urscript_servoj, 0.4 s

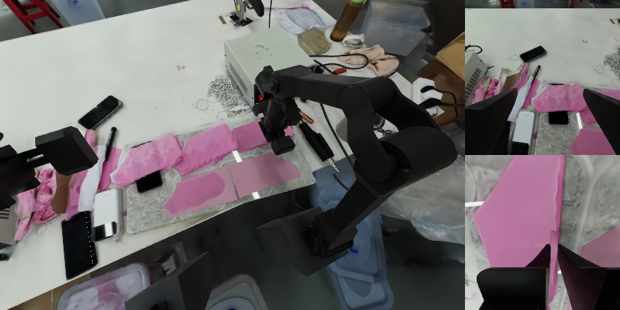R joints -4 109 74 -56 0 90, 337 -248 33, -2 0 -100, -100 6 2, 7. L joints -1 70 74 -45 0 0, 352 226 285, 76 -1 -65, -2 -100 0, 86. Camera 110 -17 548, 38 -16 -91, -39 -92 0
servoj([-0.0626, 1.9085, 1.2952, -0.9797, -0.0045, 1.5668]) # right
rq_move(235) # right
servoj([-0.0112, 1.2209, 1.2947, -0.7791, 0.0081, 0.0027]) # left
rq_move(0) # left

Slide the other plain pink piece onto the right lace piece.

servoj([-0.0830, 1.7063, 1.1198, -1.0098, -0.0039, 1.5453]) # right
rq_move(255) # right
